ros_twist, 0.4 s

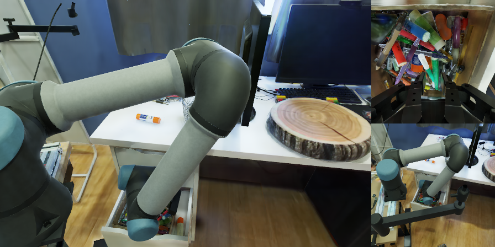R 225 172 -274, -34 16 -93, -44 -90 0, 27. Camera 237 -313 490, 23 79 -57, 96 -27 1

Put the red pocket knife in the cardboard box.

twist: {linear: {x: 0.147, y: -0.029, z: 0.149}, angular: {x: 0.03, y: -0.07, z: 0.05}}
gripper: {position: 0.027}
